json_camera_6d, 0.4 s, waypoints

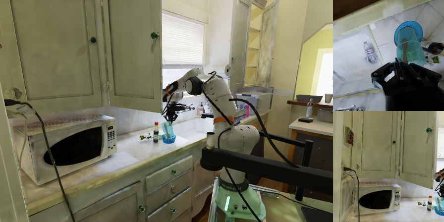R 33 114 1457, -3 96 27, -91 9 -41, 8. Camera 549, 0 -98 -21
{"arm": {"position": [0.033, 0.114, 1.457], "rotation": [0.416, 0.261, -0.871, -0.909, 0.086, -0.408], "gripper": 0.008}}

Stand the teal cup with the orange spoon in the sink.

{"arm": {"position": [0.064, 0.039, 1.432], "rotation": [0.330, 0.502, -0.799, -0.939, 0.092, -0.330], "gripper": 0.000}}
